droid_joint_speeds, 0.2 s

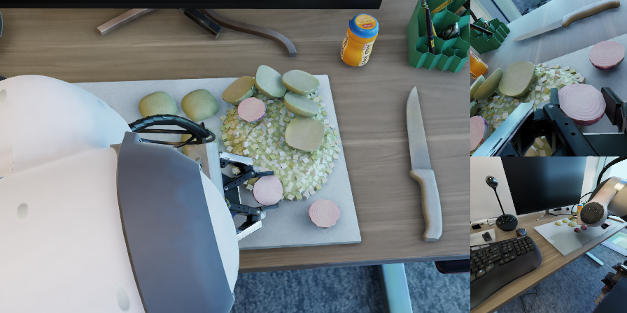R joints 23 44 -16 -117 -88 124 8, 595 -116 63, 35 -86 -38, -87 -14 -47, 49. Camera 152 -2 861, 54 -7 -84, -3 -100 6

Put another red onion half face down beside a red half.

[0.13, -0.09, 0.12, 0.07, 0.19, -0.08, 1.82, 0.90]
